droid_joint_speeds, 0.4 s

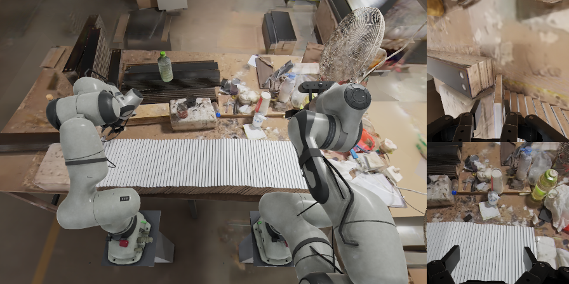R joints -4 -63 -7 -160 -2 126 -10, 351 -388 538, 49 0 -87, 1 -100 0, 88. L joints 12 45 -2 -104 58 121 -37, 536 583 123, -24 67 -70, -7 -73 -68, 36. Camera -191 -33 1255, 51 -1 -86, 0 -100 2

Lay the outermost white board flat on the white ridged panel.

[0.00, 0.00, 0.00, 0.00, 0.00, 0.00, 0.00, 0.00, 0.02, 0.11, 0.08, -0.02, 0.08, 0.13, -0.07, 1.00]
